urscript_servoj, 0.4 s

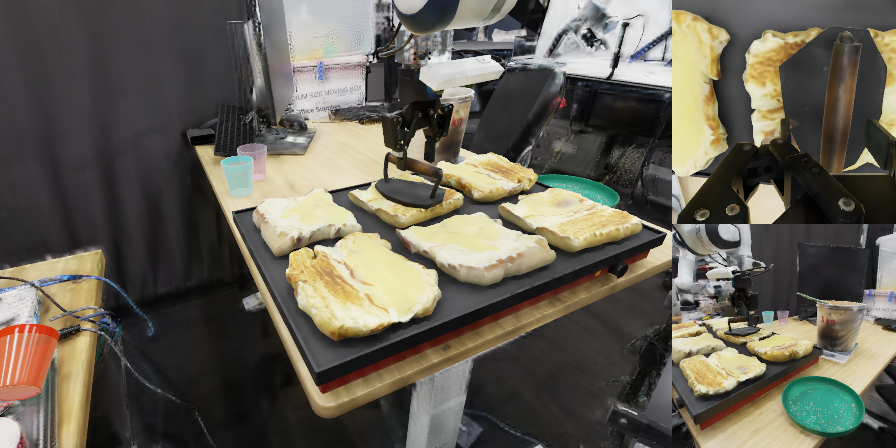R joints 14 23 -17 -113 8 135 2, 611 -18 140, -1 -3 -100, 18 98 -3, 62. Camera 205 528 382, 66 -57 -48, -66 -75 -2
servoj([0.2527, 0.3974, -0.2891, -1.9760, 0.1409, 2.3517, 0.0357])
rq_move(76)

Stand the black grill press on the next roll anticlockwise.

servoj([0.2345, 0.4293, -0.2700, -1.9603, 0.1843, 2.3734, 0.0176])
rq_move(232)
